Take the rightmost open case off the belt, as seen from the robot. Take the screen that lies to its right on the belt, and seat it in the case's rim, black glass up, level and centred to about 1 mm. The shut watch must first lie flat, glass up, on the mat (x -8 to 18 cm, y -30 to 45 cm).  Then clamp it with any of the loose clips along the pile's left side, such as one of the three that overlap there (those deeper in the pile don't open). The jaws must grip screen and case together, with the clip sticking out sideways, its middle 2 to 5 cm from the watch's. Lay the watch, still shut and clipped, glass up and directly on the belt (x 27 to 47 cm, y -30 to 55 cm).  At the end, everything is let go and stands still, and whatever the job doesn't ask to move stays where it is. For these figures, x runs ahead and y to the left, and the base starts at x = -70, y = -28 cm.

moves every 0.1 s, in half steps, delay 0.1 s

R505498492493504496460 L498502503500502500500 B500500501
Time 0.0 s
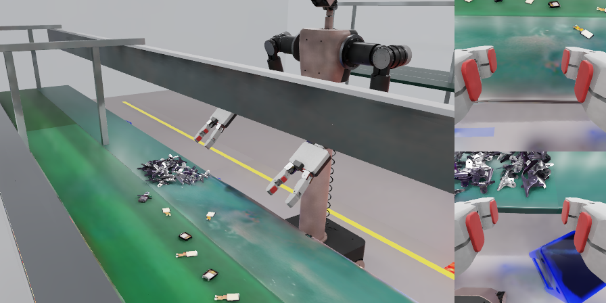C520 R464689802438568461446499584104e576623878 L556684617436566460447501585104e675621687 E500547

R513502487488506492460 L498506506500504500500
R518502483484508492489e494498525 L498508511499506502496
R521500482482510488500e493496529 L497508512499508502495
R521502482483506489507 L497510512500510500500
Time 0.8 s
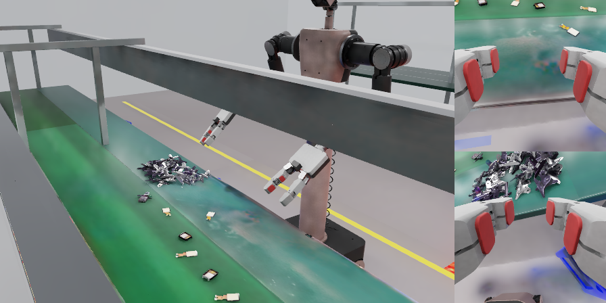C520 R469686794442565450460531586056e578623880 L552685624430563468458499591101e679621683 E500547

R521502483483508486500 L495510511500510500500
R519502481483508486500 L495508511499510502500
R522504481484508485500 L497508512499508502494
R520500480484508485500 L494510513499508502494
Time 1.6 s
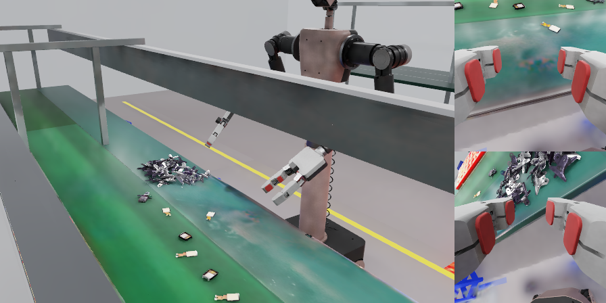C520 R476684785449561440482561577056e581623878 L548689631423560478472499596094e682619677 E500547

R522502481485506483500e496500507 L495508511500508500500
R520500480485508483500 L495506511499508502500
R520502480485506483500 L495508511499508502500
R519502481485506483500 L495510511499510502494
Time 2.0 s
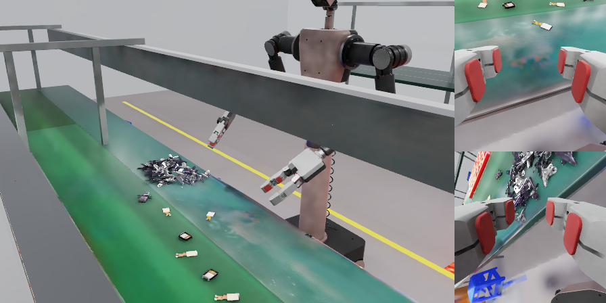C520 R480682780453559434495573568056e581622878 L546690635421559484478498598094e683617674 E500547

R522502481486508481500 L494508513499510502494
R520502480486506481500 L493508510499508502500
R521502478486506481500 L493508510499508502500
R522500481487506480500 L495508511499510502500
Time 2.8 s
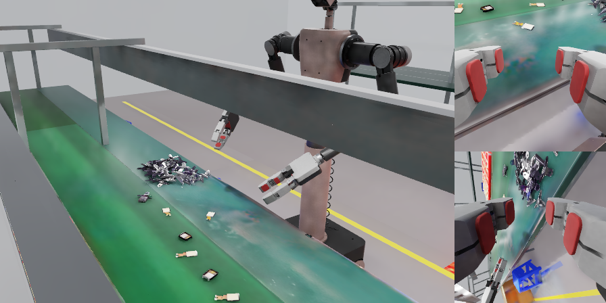C520 R486679771461554425524584548056e580623877 L542693643417556495493498600088e681613665 E500547

R520502480489504481500 L493506510499508502495
R522502481490504479500 L493508510499510502495
R522502481490504479500 L493508510499510502500
R520502480490504479500 L493506510499508502500
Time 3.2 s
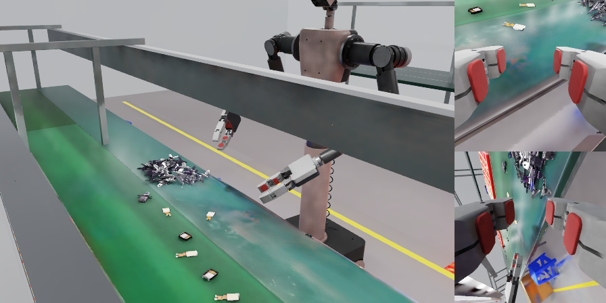C520 R490678766466552421539584538056e578623876 L540694647416555502501498600081e678610660 E500547

R520502480489504476500 L492506512499508502500
R522502481491504477500 L492506509499508502500
R522502481490504479500 L492506509499508502496
R520502480491504477500 L492508509499510502500
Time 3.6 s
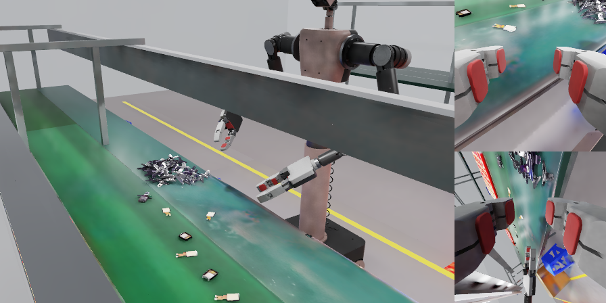C520 R494677761472549418554579529056e576623874 L538696650416553507508499600077e673606657 E500547

R522504481492504478500 L492508509499510502500
R520502480491504477500 L492506509497508501500
R522502481492502476500 L491506511499508502500
R522502481492502478500 L491506511499508502500
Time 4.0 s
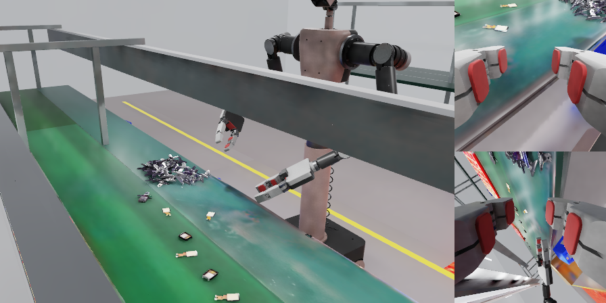C520 R497676757477547415568570520056e574623872 L537697654416552513515499599077e667604656 E500547

R522502481493504478500 L492506509499508502500e470504516
R522502481492502476500 L489506510499508502500e466506523
R522502481492502476500 L490508508499508502500
R520502480495502475500 L489504510498508503494
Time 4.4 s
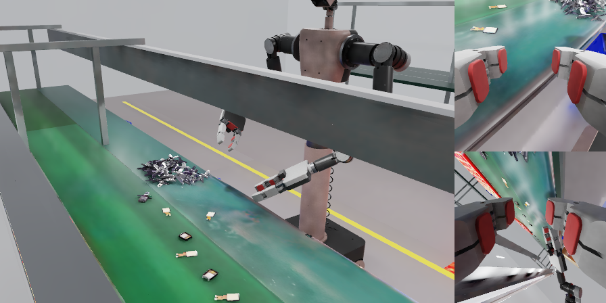C520 R500675752482544412580558513056e572623870 L535699657416551519522499598077e659604659 E500547

R522502481495502475500 L489506510498508503494
R520500480495502478500 L489506510499508502500e481520507
R522506481495502478500 L489510510499508502500e485526505
R521504483496502476500 L488506507501506503500
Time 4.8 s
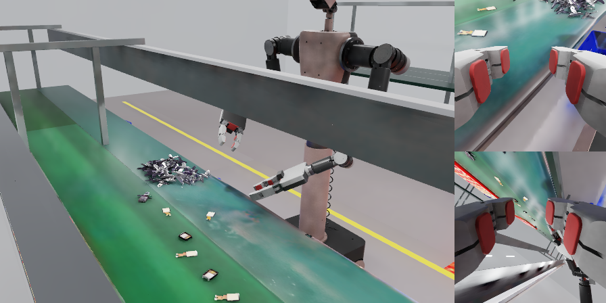C520 R504674748488543410590543508056e570626867 L533700661417550525529500596070e652606662 E500547

R519506481495500478500 L490506505500506504500
R515502488497500486500e491524492 L492504502499506502500e483516504
R513508492499500487500 L496508500499504502500
R517504489498500484500 L492504502501504503500
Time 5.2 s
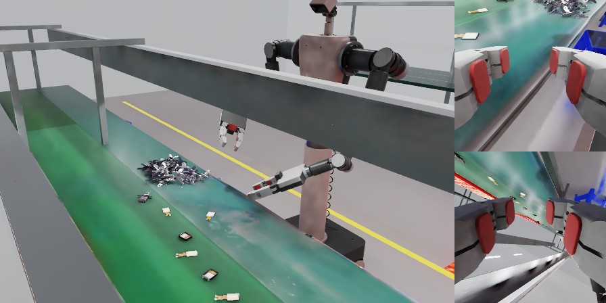C520 R506673745493541409595530506056e568631864 L531701664418548529534501594070e648609663 E500547

R516508486500500486500 L492506502499504502500
R515508488500500486500 L494504501499504502500
R513506492499500487500 L496504500499504502500
R513508492500498488500 L495506497
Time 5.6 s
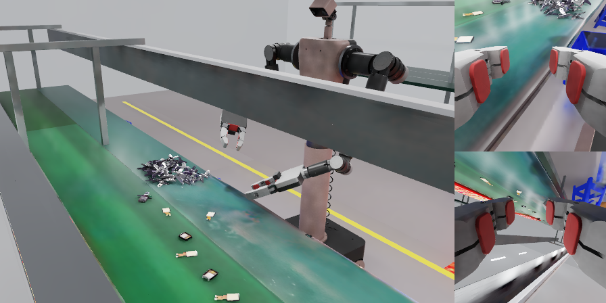C520 R508672742496539408598521504056e567634862 L530702666418548533538501593070e647611663 E500547

R514506493500498488500 L496502495
R510506495499500490500 L498500496
R510508495501500491500e498510492 L498500496499502502500
R510506495501498491500e498510492 L496500495
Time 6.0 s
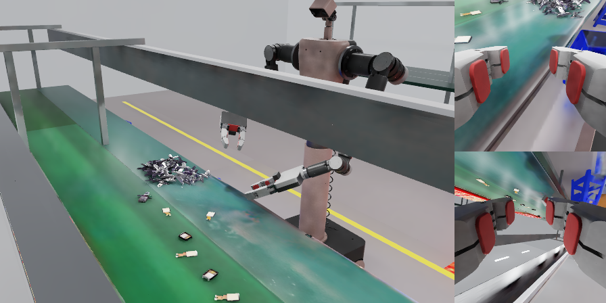C520 R509672740499538408599513504056e566634861 L530702667418547533539502592070e646611663 E500547

R510508495500498493500 L497502493
R509506497502500494500 L497500493
R511508498502500494500 L497500493
R511508498 L499500494502500501500
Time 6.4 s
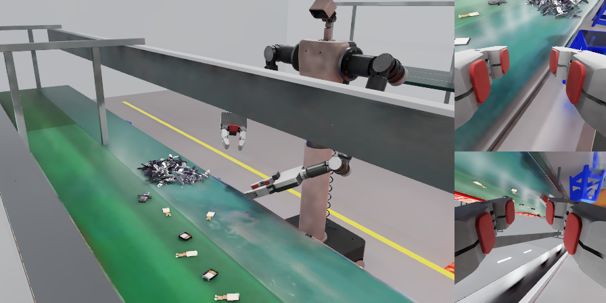C520 R510671739500538407600508503056e565635859 L529702667419547534539502592070e646612663 E500547

R508506498500498496500e496510500 L499502497
R507510500 L498504496
R507508500502498497500
R508508498503500495500
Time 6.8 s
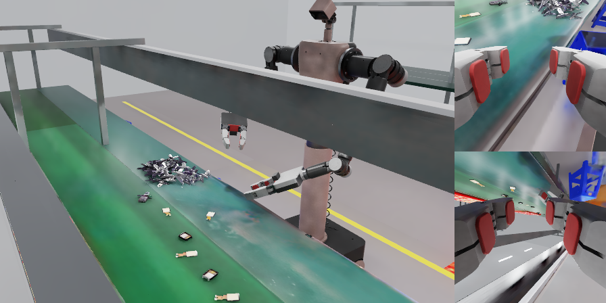C520 R511671738501537407600505504056e565636858 L529702666418547534539501592070e646613662 E500547

R508508498502500494500
R510508499
R510508499502498497500
R508508498502498494500
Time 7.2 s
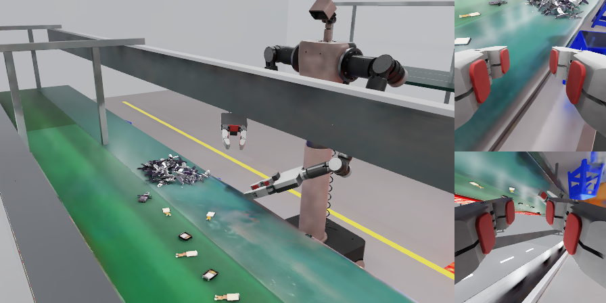C520 R511671737502537407600502503056e564636858 L529702666418547534539501592070e646613662 E500547

R508508498
R508510498500500496500
R510508499
R509508501
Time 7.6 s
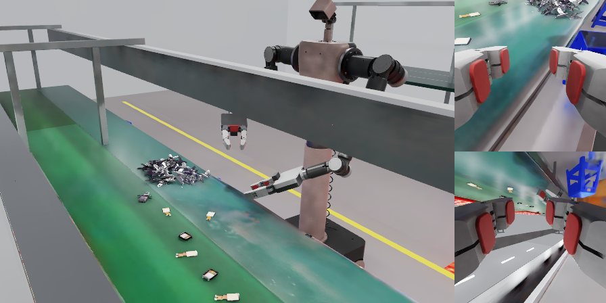C520 R512671737503536407600499503056e564636857 L529702666418547534539501592070e646613662 E500547

R506510502
R506510502
R506508502
R506508502
R503506502
R503504502
hold
B505502500
B509505499
B513507499
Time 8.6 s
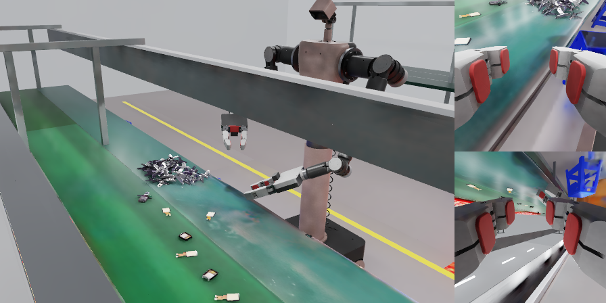C520 R512671736503536407600499503056e564636856 L529702666418547534539501592070e645613662 E500547

B516509498
B517509498
B518509498
B518509498
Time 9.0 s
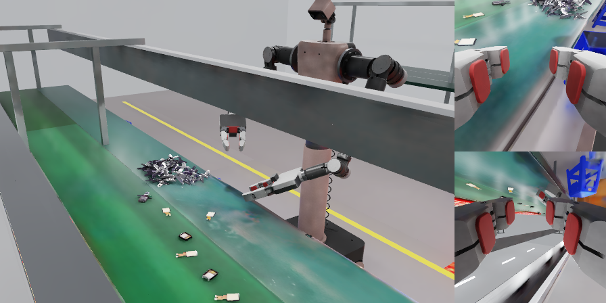C520 R510671732503537407600499503056e562636853 L526702662418547534539501592070e643613658 E500547

B518509498
B517509498
B517509498
B517509498
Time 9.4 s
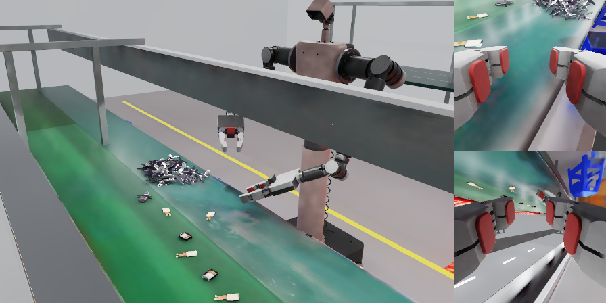C520 R507671728503537407600499503056e559636849 L523702658419547534540501592070e640613653 E500547

B517509498
B517509498
B517509498
B517509498
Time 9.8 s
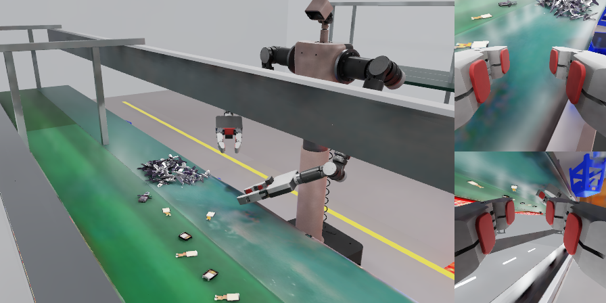C520 R504671725502537407600499502056e557636845 L520702654419547535540501592070e637613649 E500547

B517509498
B517509498
B517509498
B517509498
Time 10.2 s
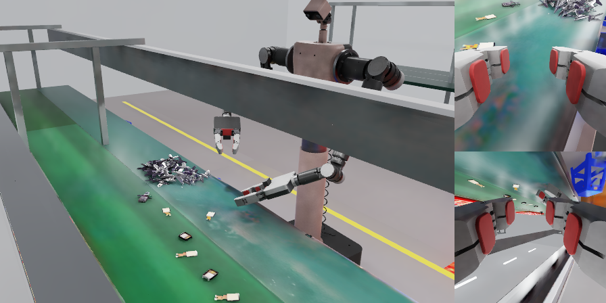C520 R501671721502537407600499502056e555636841 L517702650419547535540501592070e634613645 E500547

B517509498
B518509498
B518509498
B518508498
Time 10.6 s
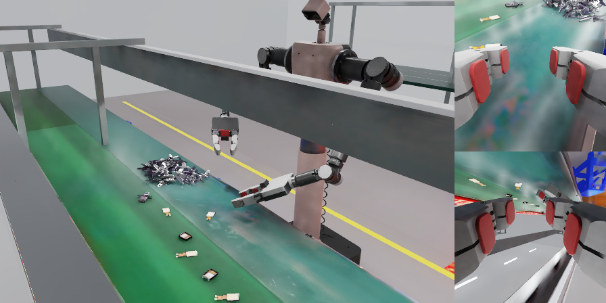C520 R498671717502537407600499501056e552636837 L514702646419547535541501591070e630613641 E500547

B517509497
B517509498
B517509498
B517509498
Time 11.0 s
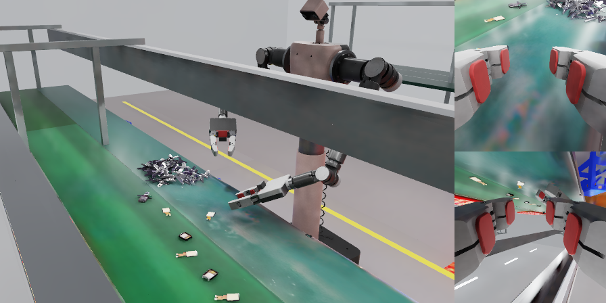C520 R495671713501537407600499501056e550636833 L511702643419547536541501591070e627613636 E500547

B517509498
B517509497
B517509497
B517509498
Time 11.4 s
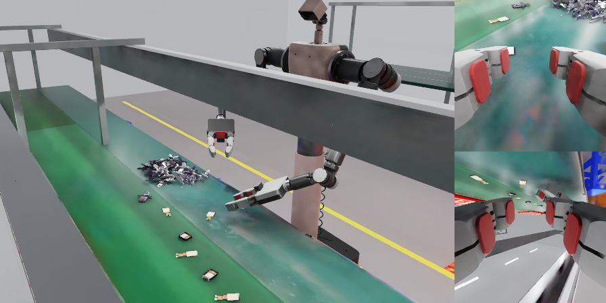C520 R493671710501537407600499501056e547636829 L508702639419547536541501591070e624613632 E500547

B517509498
B517509498
B517509498
B518509498
